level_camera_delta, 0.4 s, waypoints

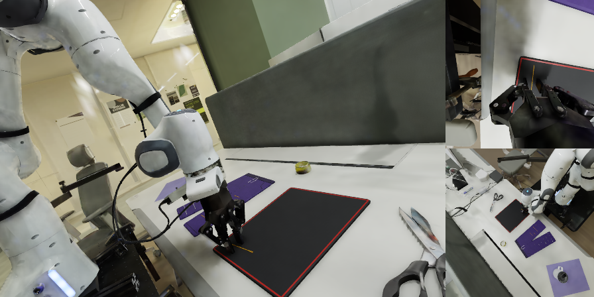R -102 336 502, -1 100 0, 74 0 67, 30. Camera 353, -8 20 98, 93 37 0

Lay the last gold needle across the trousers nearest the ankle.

R505502500500500499470
